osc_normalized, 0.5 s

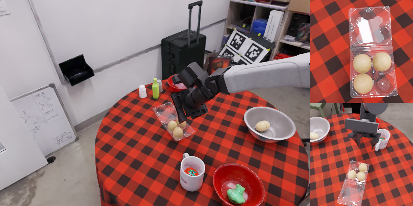R 547 51 162, 58 -13 -80, -28 -96 -5, 56. Camera 196 496 699, 60 -50 -63, -67 -74 -5

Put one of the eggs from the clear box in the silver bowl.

[-0.004, -0.001, -0.006, 0.001, -0.004, 0.000, -0.53]
